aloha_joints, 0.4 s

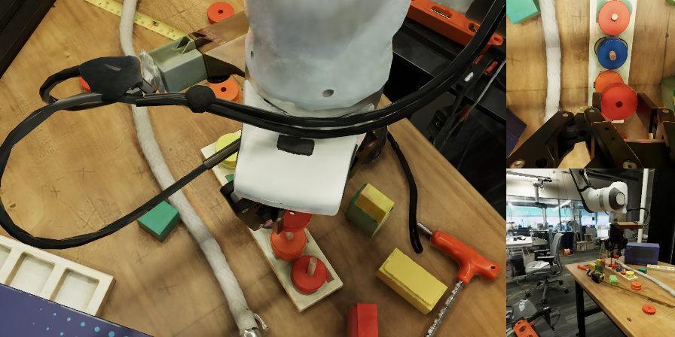R joints 3 17 6 -116 1 134 -63, 592 105 90, 2 2 -100, -95 31 -1, 35. Camera 777 203 560, -36 -29 -88, -66 75 2
[0.057, 0.292, 0.112, -2.031, 0.009, 2.345, -1.099, 0.44]

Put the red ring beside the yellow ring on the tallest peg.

[0.107, 0.351, 0.112, -1.940, -0.023, 2.286, -1.007, 0.21]
